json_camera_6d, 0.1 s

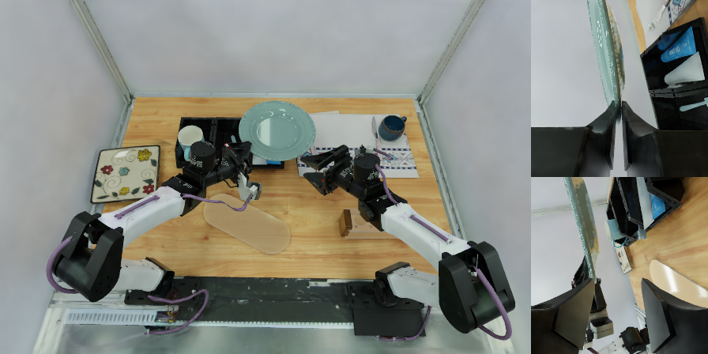R 119 -28 893, -57 -46 68, 21 72 66, 55. L -47 -82 900, 76 -35 55, -23 64 73, 7. Camera 947, -1 -51 -86
{"right": {"position": [0.119, -0.028, 0.893], "rotation": [0.796, -0.520, 0.310, 0.212, 0.719, 0.662], "gripper": 0.055}, "left": {"position": [-0.047, -0.082, 0.900], "rotation": [0.603, 0.686, -0.408, -0.234, 0.641, 0.731], "gripper": 0.007}}

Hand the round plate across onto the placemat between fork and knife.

{"right": {"position": [0.107, -0.056, 0.883], "rotation": [0.794, -0.534, 0.289, 0.193, 0.672, 0.715], "gripper": 0.055}, "left": {"position": [-0.047, -0.082, 0.900], "rotation": [0.603, 0.686, -0.408, -0.235, 0.641, 0.731], "gripper": 0.000}}
